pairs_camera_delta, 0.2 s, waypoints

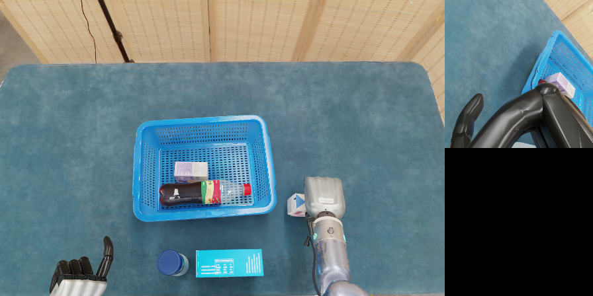R 214 141 765, -37 34 87, 7 -92 39, 38, tips -33 90 113, -50 125 129, -45 78 79, -57 79 65, -69 78 49. L -263 212 614, 4 -44 90, 70 -63 -34, 85, tips 19 77 133, 33 149 137, 36 77 86, 48 79 70, 62 79 57. Camera 842, 0 -39 -92

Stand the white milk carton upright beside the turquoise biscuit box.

R: position x=-4 y=+6 z=-11 rotation rx=+0.6 ry=-8.4 rz=+2.2 grip=-38 thumb thumb_x=+0 thumb_y=+0 thumb_z=+1 | L: position x=+0 y=+0 z=+0 rotation rx=+0.1 ry=+0.0 rz=+0.1 grip=+5 thumb thumb_x=+0 thumb_y=+1 thumb_z=-1
